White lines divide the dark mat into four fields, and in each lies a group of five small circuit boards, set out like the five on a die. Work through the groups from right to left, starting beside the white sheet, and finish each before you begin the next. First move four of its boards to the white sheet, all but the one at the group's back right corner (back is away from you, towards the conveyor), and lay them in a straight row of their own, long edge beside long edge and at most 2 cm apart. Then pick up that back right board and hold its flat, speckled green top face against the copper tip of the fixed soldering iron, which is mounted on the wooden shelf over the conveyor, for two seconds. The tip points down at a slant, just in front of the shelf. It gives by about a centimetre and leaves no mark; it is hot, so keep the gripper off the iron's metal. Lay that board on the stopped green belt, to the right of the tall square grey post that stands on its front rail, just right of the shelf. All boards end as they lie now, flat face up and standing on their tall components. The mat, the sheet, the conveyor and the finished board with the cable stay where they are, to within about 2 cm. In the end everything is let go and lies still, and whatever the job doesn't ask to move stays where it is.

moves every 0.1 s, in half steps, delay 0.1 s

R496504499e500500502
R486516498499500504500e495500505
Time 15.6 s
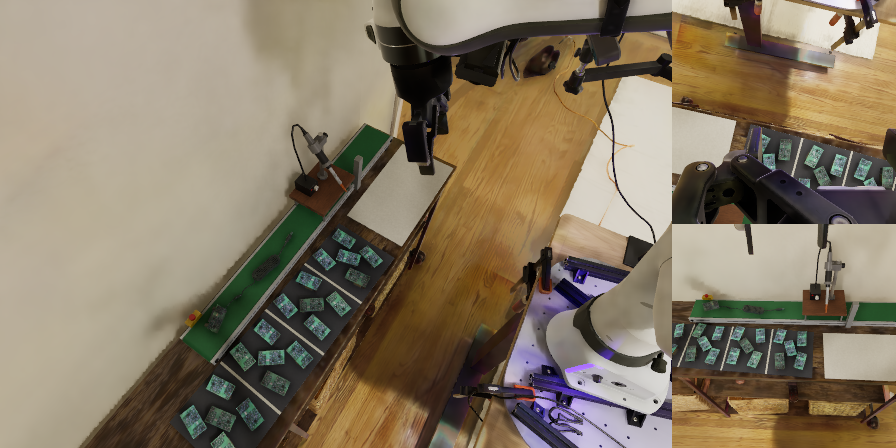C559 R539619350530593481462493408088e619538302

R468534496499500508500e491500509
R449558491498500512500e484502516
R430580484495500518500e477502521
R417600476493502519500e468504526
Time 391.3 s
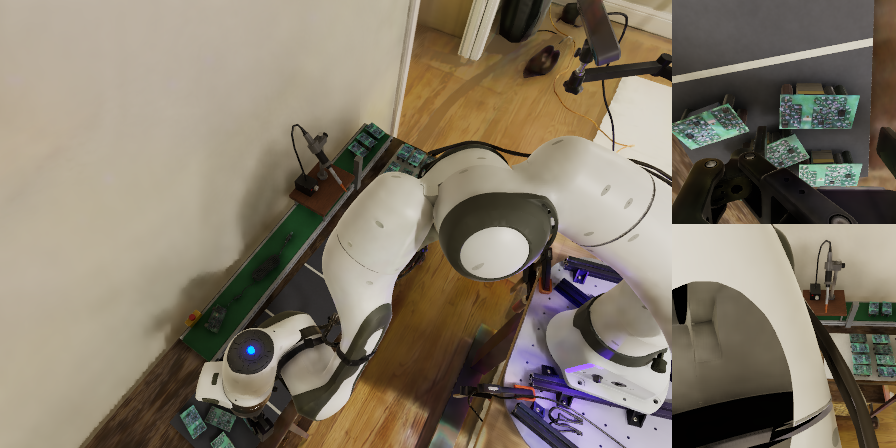C559 R451738270481597483565500424081e545604318

hold
hold
hold
hold
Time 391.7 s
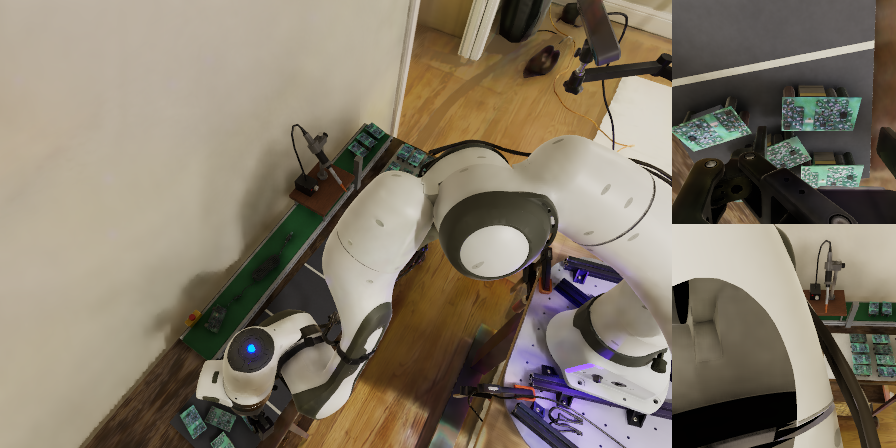C559 R451738271481597483565500424081e545604319

hold
R496514497
R492526499
R490526499
R491534495
R489538492
R487540490
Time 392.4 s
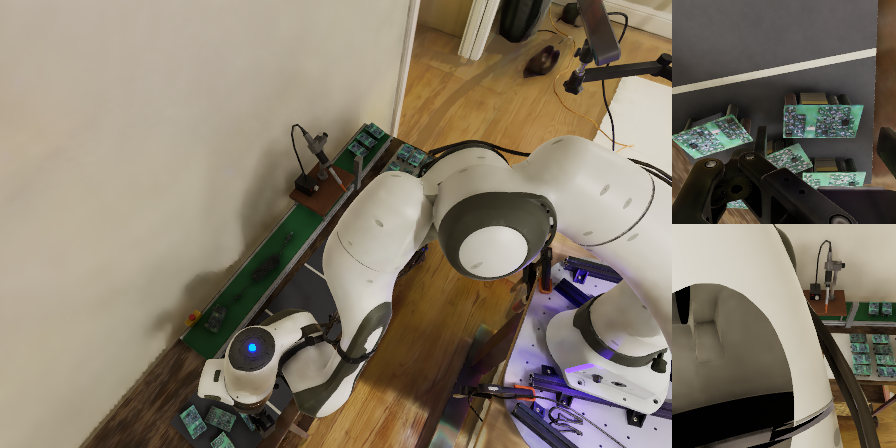C559 R452739272482597484565499424081e545604319

R483542490
R479540489
R475538490
R477532491499498506500
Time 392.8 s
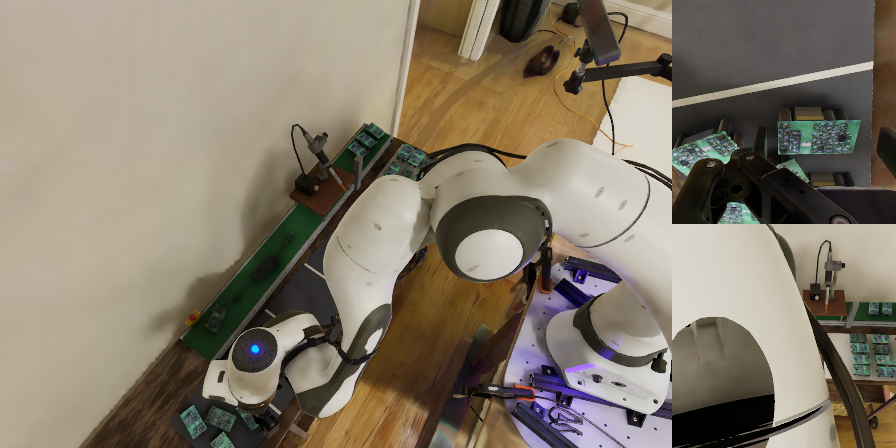C559 R454742272483597483565498424081e545606319

R481530491499498506500
R481526491499498506500
R481522491
R479520491
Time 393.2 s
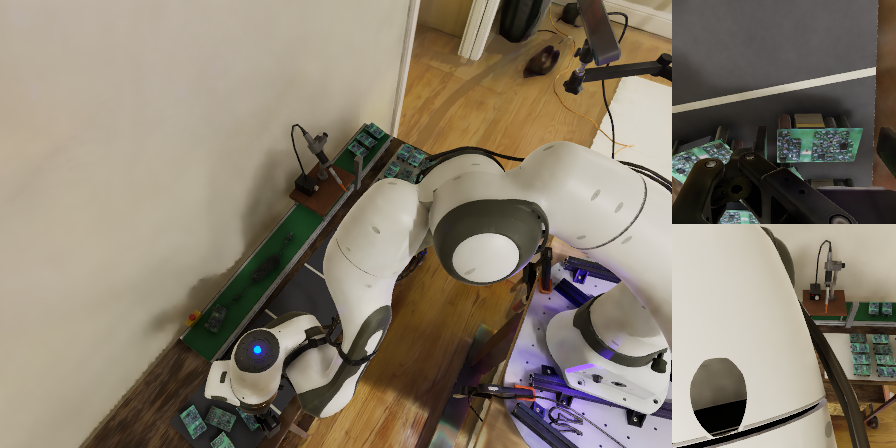C559 R454744272483597483565498424081e544607318

R479518491
R479518491
R479518491
R481518491
R483514494
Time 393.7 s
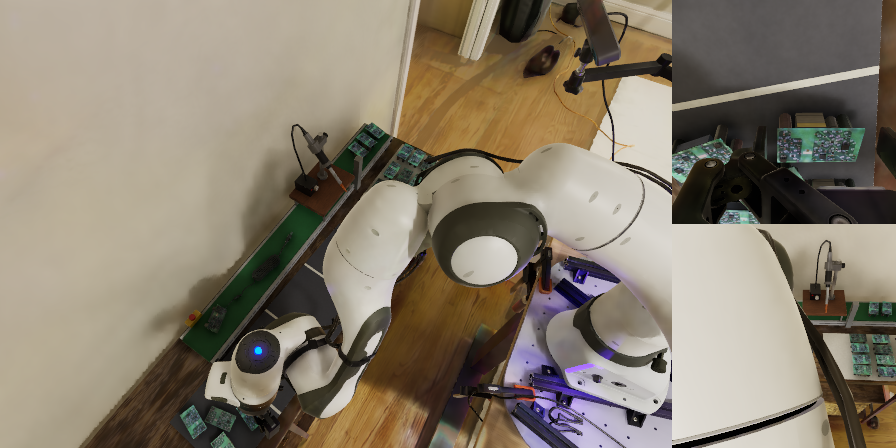C559 R453745272482597483565499424081e544608318

R488508496
R492502501
R497498504
R501496504
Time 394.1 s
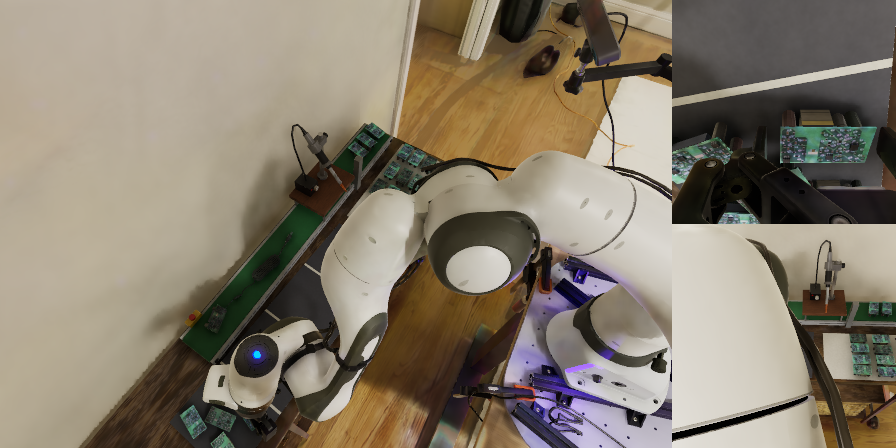C559 R451747271480597483565500424081e544611317

R504494503
R504496501
R504496501
R504496501
R504496501
R504496501
R504496501
R504496501
R504496501
R504496501
R506496501
R506496501
R506496501
R506498501
R506498501
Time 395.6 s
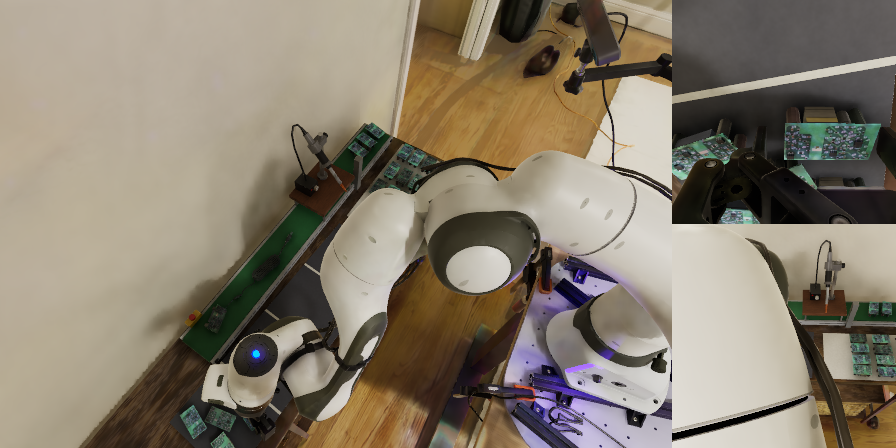C559 R451746271480596483565500424081e544611317

R506500501
R504500501
hold
hold
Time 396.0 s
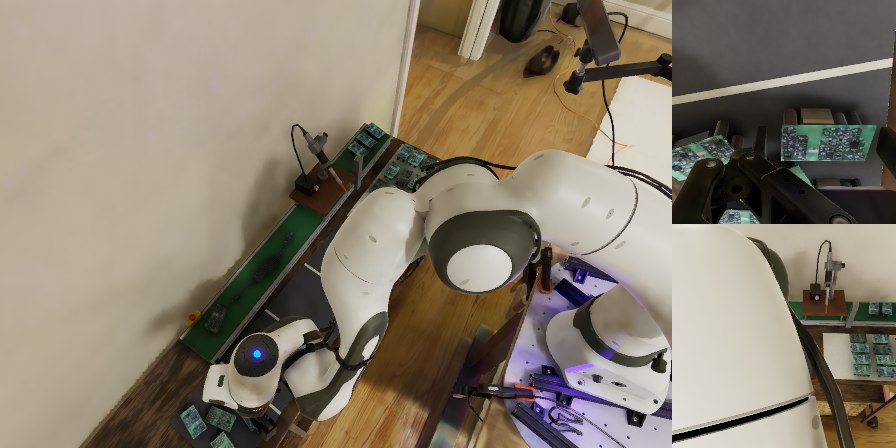C559 R451746271480597483566500424081e544611317

hold
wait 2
R500500500500500500460
R500500500500500500460
R500500500500500500460
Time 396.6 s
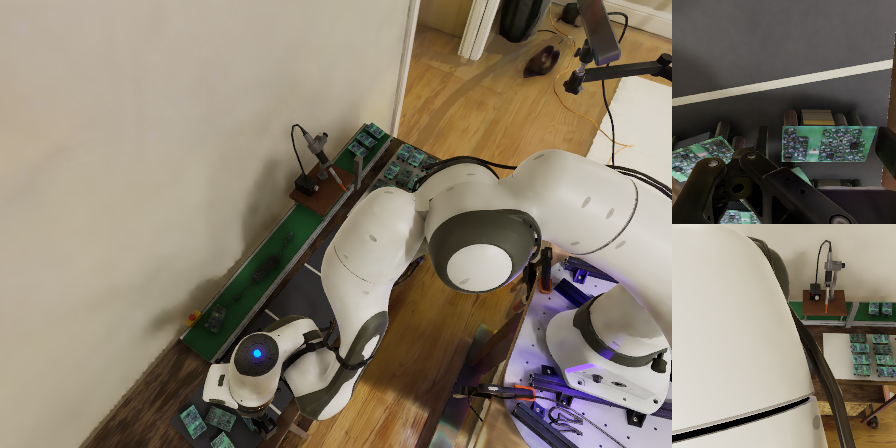C559 R452746271480597483566500424071e544611317

R500500500500500500460
R500500500500500500460
R500500500500500500460
hold
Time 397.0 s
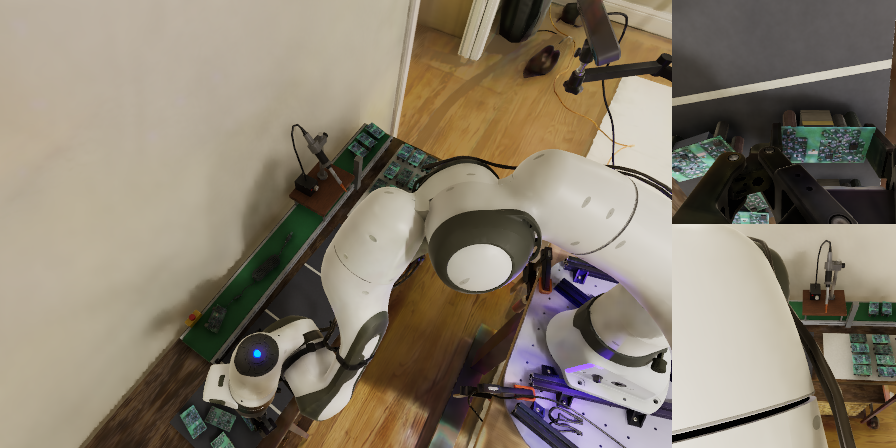C559 R452746271480597483566500424061e544609318

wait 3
R504478501
R510454501
R513430510
R516412516
R533422541500506498490
R548440561503512496490
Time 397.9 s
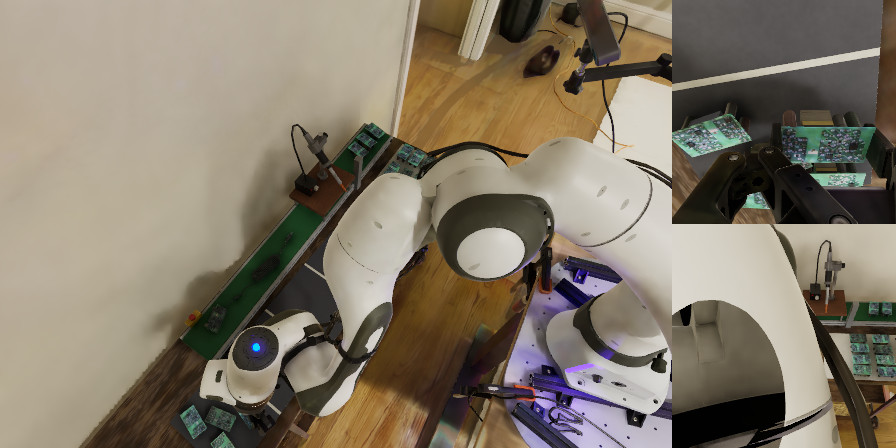C559 R452738272480596483566500425061e545604319

R557460571503514494490
R562478575501520494490
R560486577503526494490
R558492577503530494490
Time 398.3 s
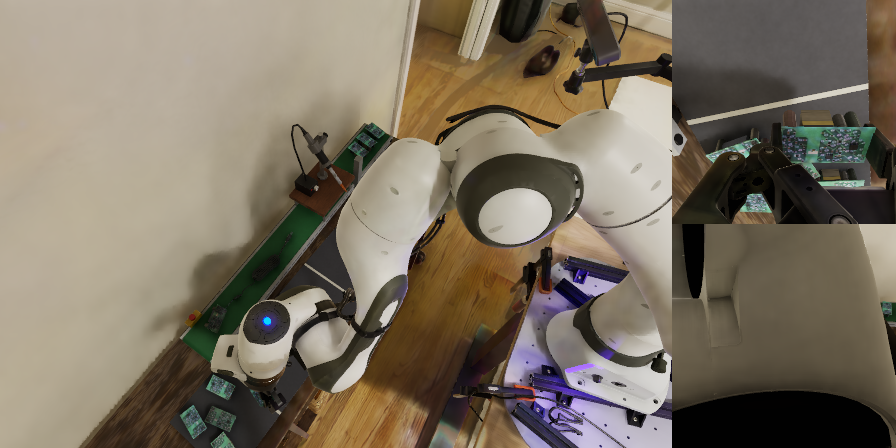C559 R460732283482597486561500421061e550594324

R539492552502524498490
R535488549500524500490
R537488554500526500490
R543488567500528500490
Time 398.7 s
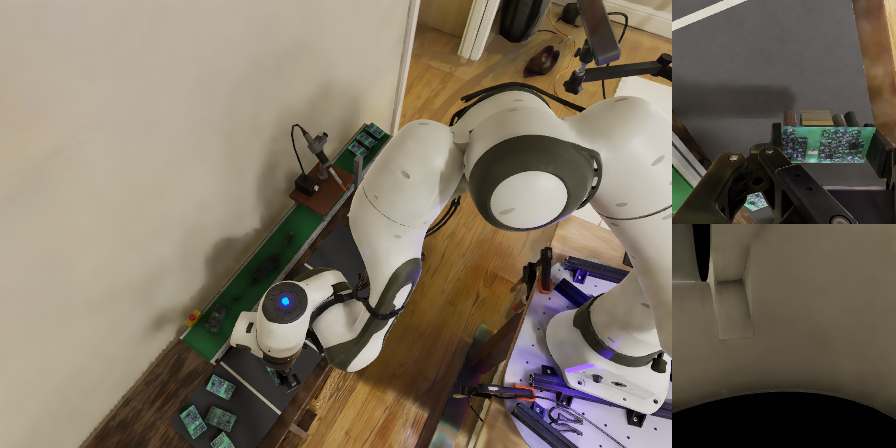C559 R467732293484598489552499415061e553588327

R531488553500522502490
R533488555500524502490
R536488558500526502490
R541488566500530502490
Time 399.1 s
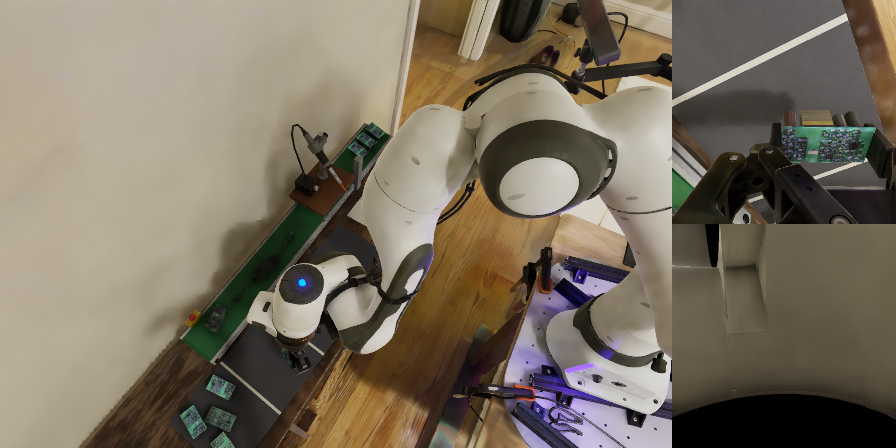C559 R474732303485599492542499409061e556584329

R529488551500524502490
R531486553499524504490
R532486557499526504490
R539486566499528504490
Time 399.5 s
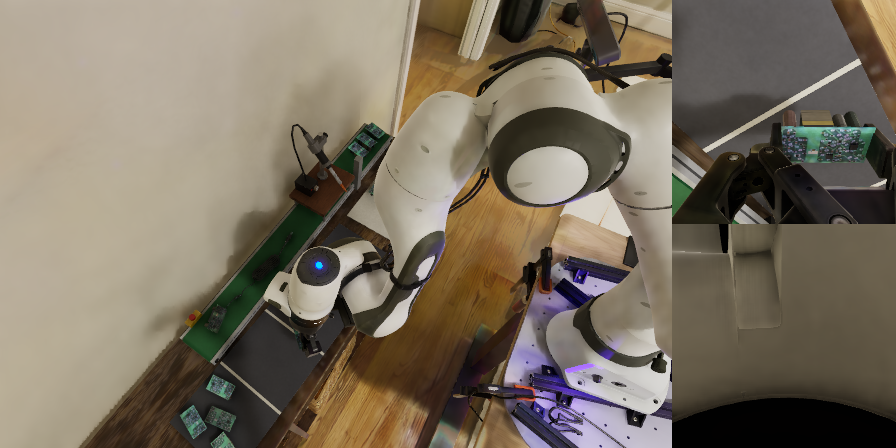C559 R481733313485599494531499405061e558581330

R527488550499522504490
R529486555499524504490
R530486557499526504490
R535488566499528504490
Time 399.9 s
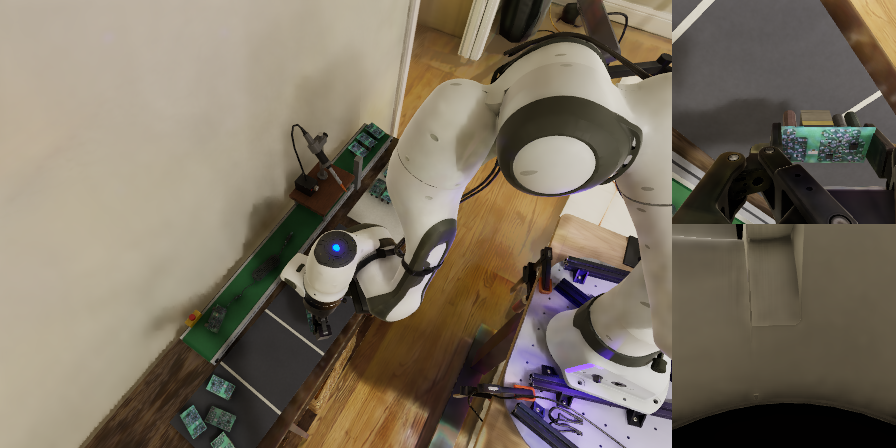C559 R488732322485599497520500402061e561578332

R525488550499522506490
R527486554499524506490
R528486559499526506490
R535486568499528506490
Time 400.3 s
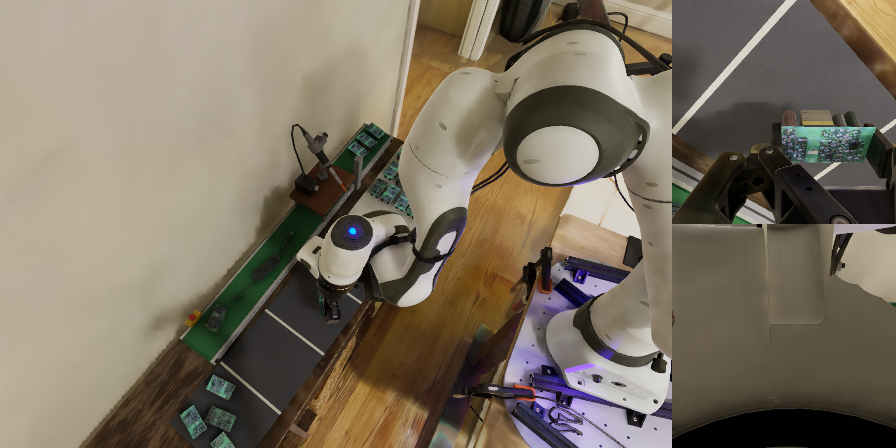C559 R496732333485599499508500400061e564576334

R523486552499522506490
R526488556499522506490
R528488559499526506490
R533488569499528506490
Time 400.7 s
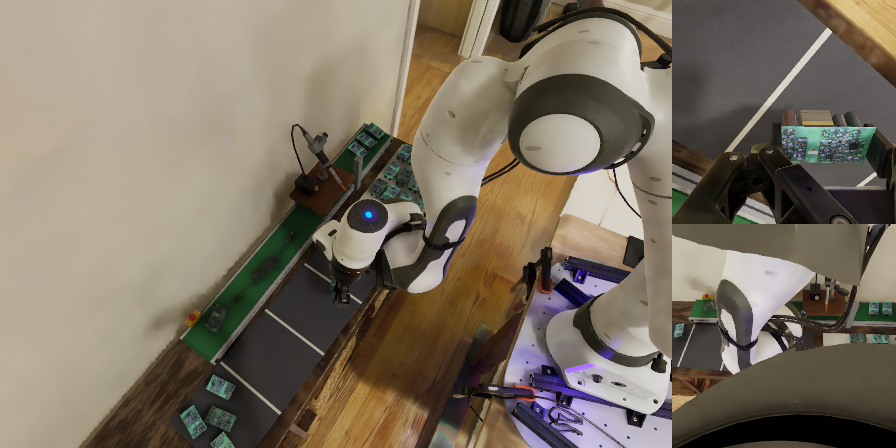C559 R502732341485599500498500400061e566574336

R523488554501522504490
R524486558501522506490
R526486560501526506490
R531486569501528506490
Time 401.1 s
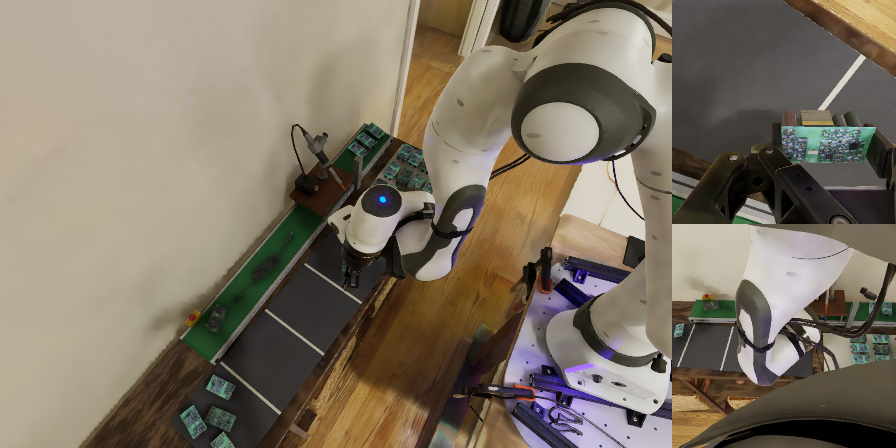C559 R509732352485599502485500401061e569573339

R520488555501522506490
R524488560501522508490
R525488564501526508490
R532488573501528508490
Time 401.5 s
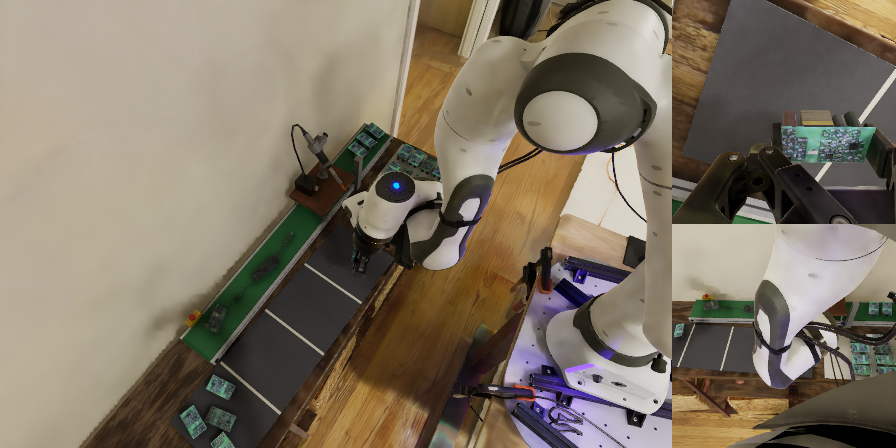C559 R515732360484599504476500403061e571572341

R522488558501522506490
R524488562503522508490
R525488566503524508490
R532488575505528511490
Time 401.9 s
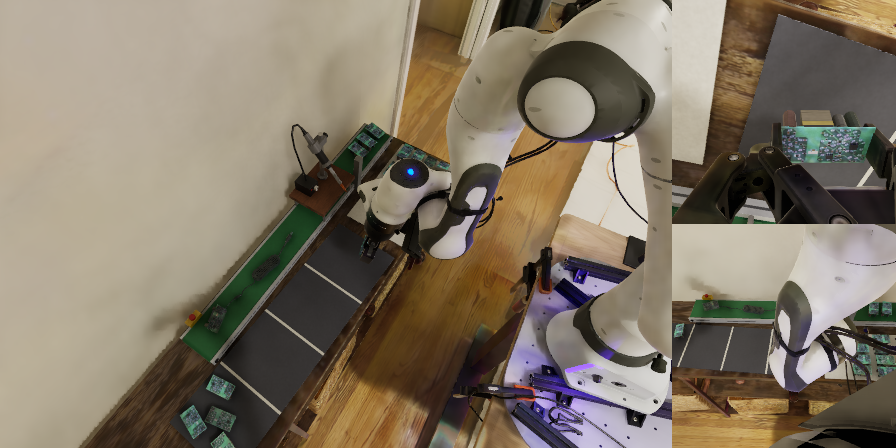C559 R522732369484599506465500406061e575572345

R520488559503522508490
R522490562505522509490
R523492568505522511490
R529494579505524511490
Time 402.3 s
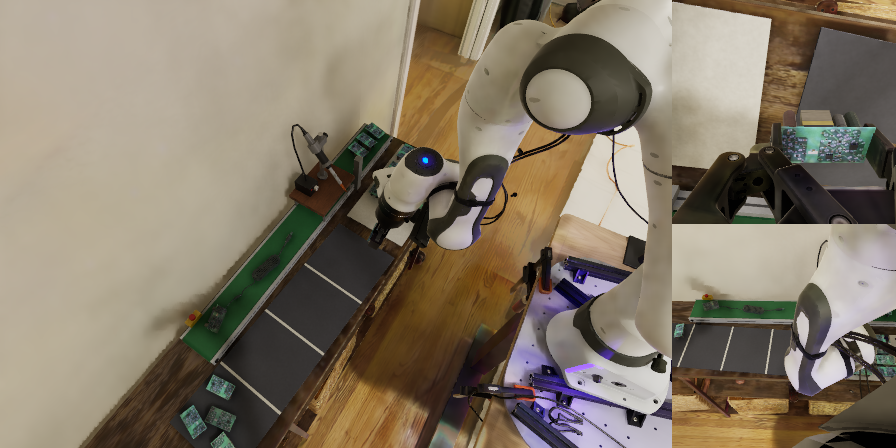C559 R528731379483598509454500411061e577572348

R521496564505520511490
R523504566503516508490
R522514570503512508490
R524522576503510508490
